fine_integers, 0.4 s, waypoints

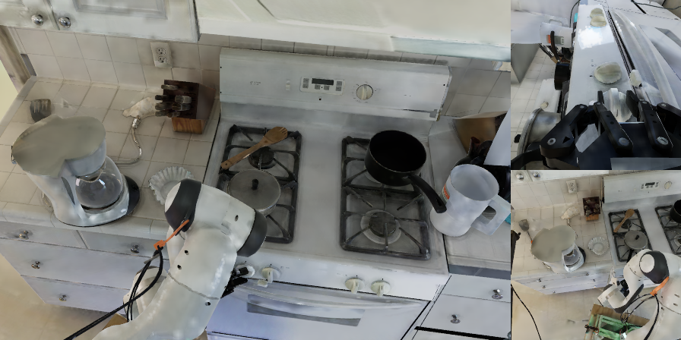R 409 44 -64, 78 -61 -13, -20 -4 -98, 39. Camera -83 -271 1201, 53 30 -79, 51 -86 1
40934,4394,-6368,-10377,17732,-16756,3887

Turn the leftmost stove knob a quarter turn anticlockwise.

37248,6377,-3856,-10058,19641,-15293,7955
